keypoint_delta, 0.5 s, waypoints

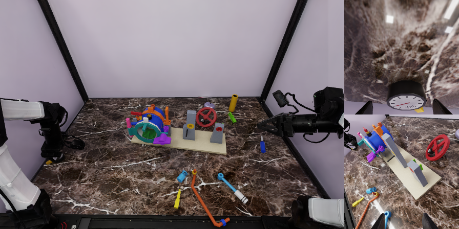R 311 417 429, -75 47 46, 65 39 66, 42. L -521 605 458, -25 97 -5, 19 0 -98, 71. Camera 634, -1 65 76, 100 2 0

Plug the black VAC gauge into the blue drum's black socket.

R500500500497498497503502503 L499511496496499502502502493
